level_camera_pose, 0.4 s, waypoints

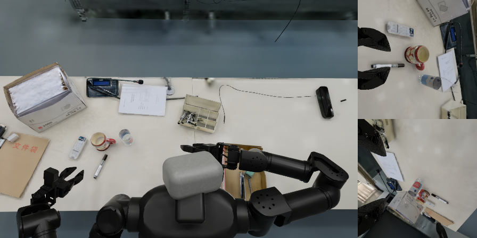R 54 1057 301, -74 57 35, -66 -70 -27, 92. L -475 1133 191, 25 71 66, 94 0 -35, 35. Camera 1311, 2 92 38, 100 -2 0
R513764325426557535434430473092 L381783298525571566594500465035

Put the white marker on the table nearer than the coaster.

done
